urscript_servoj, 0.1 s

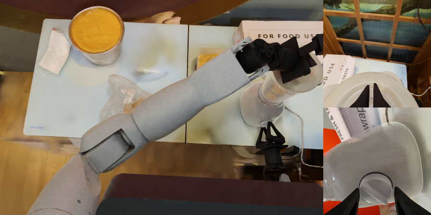R joints 28 -9 -8 84 -111 -19 20, 401 -337 74, 99 7 -16, -17 27 -95, 44. L joints 34 2 -55 -89 15 41 29, 504 -345 414, 14 -88 -46, -99 -16 -1, 5. Camera 160 42 1150, 27 1 -96, 4 -100 0
servoj([0.4927, -0.1592, -0.1365, 1.4741, -1.9365, -0.3347, 0.3539]) # right
rq_move(129) # right
servoj([0.5923, 0.0355, -0.9539, -1.5535, 0.2673, 0.7235, 0.5057]) # left
rq_move(239) # left

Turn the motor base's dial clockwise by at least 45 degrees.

servoj([0.5041, -0.1556, -0.1399, 1.4811, -1.9368, -0.3315, 0.3568]) # right
rq_move(95) # right
servoj([0.5973, 0.0500, -0.9454, -1.5897, 0.2730, 0.7572, 0.5105]) # left
rq_move(236) # left
